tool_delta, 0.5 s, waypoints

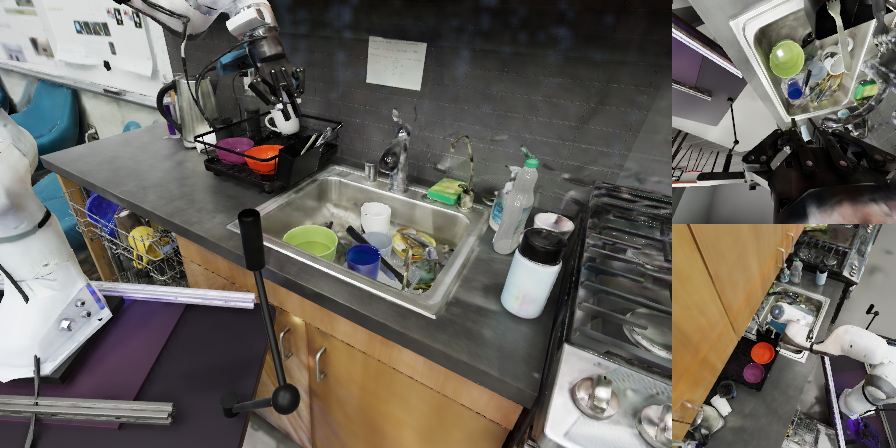R -94 231 799, 38 85 -36, 77 -8 63, 25. Camera 644, 1 54 84, 100 -1 0

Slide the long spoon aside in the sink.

R421490628509552553501
